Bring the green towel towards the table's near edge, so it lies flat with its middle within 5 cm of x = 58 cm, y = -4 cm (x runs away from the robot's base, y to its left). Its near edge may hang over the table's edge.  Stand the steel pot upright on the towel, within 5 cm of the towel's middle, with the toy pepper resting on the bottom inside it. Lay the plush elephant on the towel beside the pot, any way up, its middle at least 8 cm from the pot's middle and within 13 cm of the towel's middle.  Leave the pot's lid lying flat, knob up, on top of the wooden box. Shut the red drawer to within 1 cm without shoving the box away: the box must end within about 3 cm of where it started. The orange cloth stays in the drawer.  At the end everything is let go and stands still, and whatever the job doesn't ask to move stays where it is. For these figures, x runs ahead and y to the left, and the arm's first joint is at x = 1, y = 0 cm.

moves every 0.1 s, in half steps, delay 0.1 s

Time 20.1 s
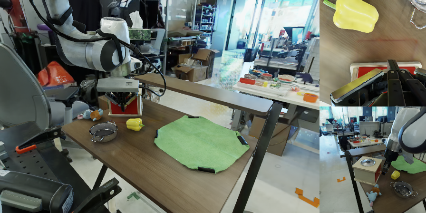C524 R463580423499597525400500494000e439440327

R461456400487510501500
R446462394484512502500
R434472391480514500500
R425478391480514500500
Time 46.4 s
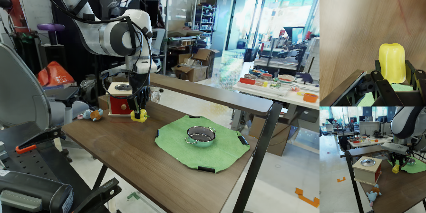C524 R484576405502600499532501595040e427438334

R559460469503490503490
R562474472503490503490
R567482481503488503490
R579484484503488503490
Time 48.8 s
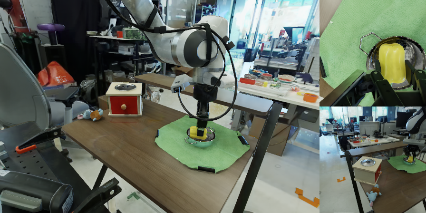C524 R536582385500600497518503598040e452458324

R515512515506496501490
R513512515506496501490
R513514515508496501490
R513508515508496501490
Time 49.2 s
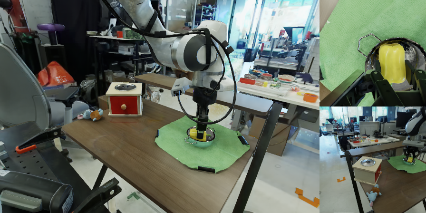C524 R536584385500600496518503598040e452460325

R515504515509496500490
R515498515509496500490
R514496517509496500490
R514496517509496500490
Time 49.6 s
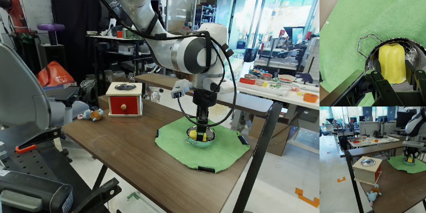C524 R536586384500600496518504598040e453462324

R514496517509496500490
R513498515507496499490
R511500509
R506502507
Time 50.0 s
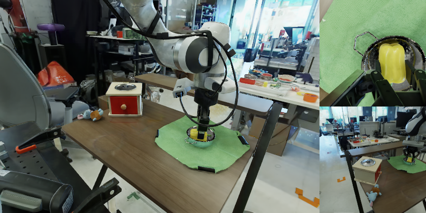C524 R537585386499600499517501599040e454462324

R502502505
hold
hold
hold
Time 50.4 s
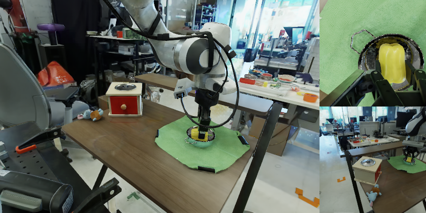C524 R538585387500600501516500599040e454463323

hold
hold
R499500497498500499515
R499500497498500499515
R499500497498500499515
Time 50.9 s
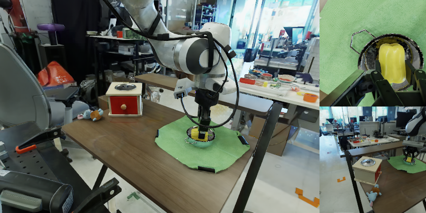C524 R538585387500600500516500599043e454463323

R498500499500500500508
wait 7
R499478497
R499454497
R494420499
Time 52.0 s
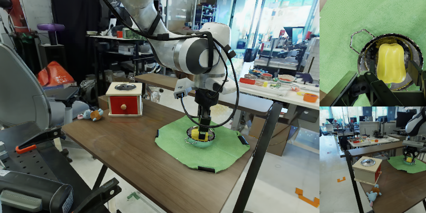C524 R538585387500600501516499599055e454462323

R487390499
R454392502
R422408503495500507500
R401428503492500508500
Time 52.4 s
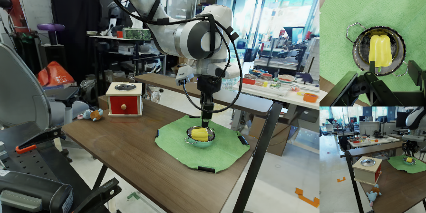C524 R539573390503600503515497599055e452455323

R387450503492498508534
R384466502493498506534
R385474503494498504531
R417480495495500502521
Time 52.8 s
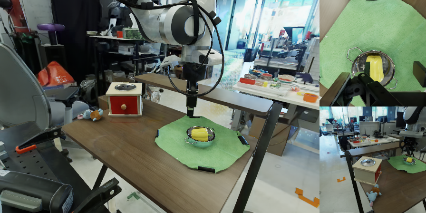C524 R525567395500600501512498599073e446446325

R421480496497498501511
R419480500
R408480506498498499500
R425480502
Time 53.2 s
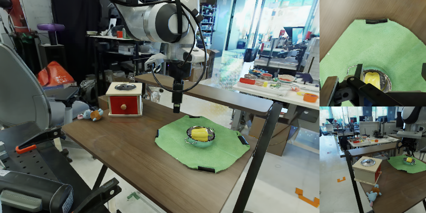C524 R514567398500600501510499600089e441440326

R419480506498498499500
R415480509499496502500
R406480511
R426480505
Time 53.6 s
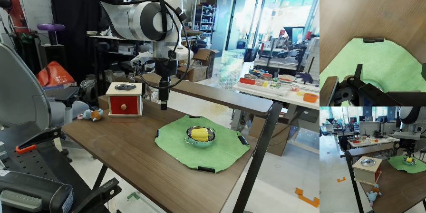C524 R503566401500600500507500600089e436436327

R422480508500498500500
R420480509500498500500
R407480514500496500500
R427480508
